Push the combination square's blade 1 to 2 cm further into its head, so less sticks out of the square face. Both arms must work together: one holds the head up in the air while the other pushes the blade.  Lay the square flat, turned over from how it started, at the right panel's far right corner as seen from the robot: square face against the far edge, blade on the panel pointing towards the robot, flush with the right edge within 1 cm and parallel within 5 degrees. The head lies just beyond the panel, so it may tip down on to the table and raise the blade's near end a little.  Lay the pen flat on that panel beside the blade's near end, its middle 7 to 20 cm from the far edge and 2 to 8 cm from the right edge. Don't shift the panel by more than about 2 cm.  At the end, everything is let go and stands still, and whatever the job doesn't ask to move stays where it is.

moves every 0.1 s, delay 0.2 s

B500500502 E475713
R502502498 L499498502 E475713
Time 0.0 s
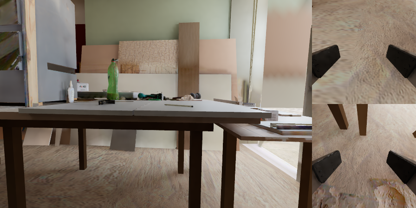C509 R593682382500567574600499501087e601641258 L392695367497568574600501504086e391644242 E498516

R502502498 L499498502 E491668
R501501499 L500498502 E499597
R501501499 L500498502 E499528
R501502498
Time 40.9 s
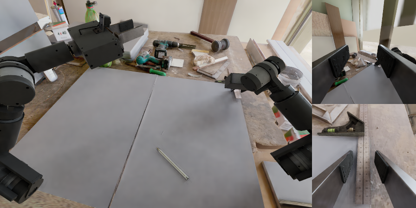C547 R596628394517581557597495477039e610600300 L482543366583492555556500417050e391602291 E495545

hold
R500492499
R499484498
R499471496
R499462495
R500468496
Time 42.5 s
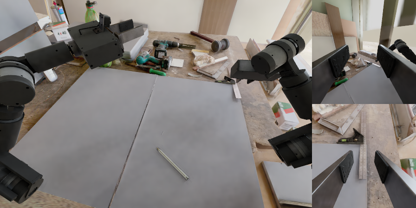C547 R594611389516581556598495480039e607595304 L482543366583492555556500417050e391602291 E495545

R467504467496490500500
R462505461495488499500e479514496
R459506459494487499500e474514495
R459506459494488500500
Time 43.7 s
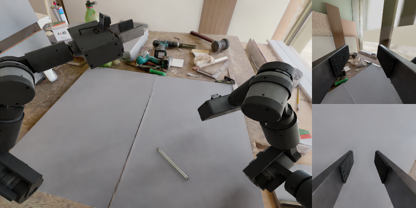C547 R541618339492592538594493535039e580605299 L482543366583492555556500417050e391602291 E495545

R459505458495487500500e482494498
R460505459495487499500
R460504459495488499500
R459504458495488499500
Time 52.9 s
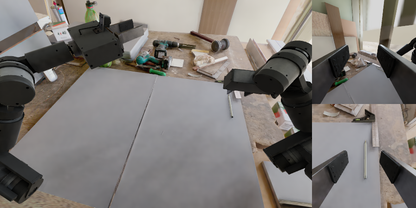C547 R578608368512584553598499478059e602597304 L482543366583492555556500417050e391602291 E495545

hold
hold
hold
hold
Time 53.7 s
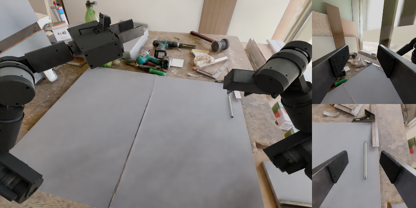C547 R578608368512584553598499478059e602597304 L482543366583492555556500417050e391602291 E495545

hold
hold
hold
hold
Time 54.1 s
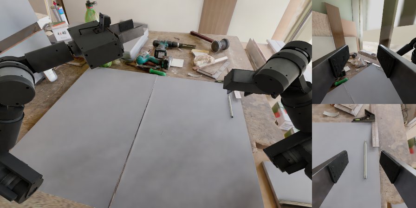C547 R578608368512584553598499478059e602597304 L482543366583492555556500417050e391602291 E495545

done
